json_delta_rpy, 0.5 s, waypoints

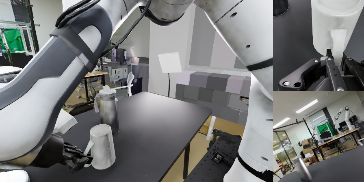R 374 322 102, 10 -70 -71, -99 -11 -3, 17. Camera 20 426 430, 71 -63 -30, -66 -75 0

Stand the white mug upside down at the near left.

{"arm": {"position": {"x": -6.9, "y": 7.2, "z": -7.9}, "rotation": {"roll": -0.6, "pitch": 1.4, "yaw": 1.1}, "grip": 0.00}}
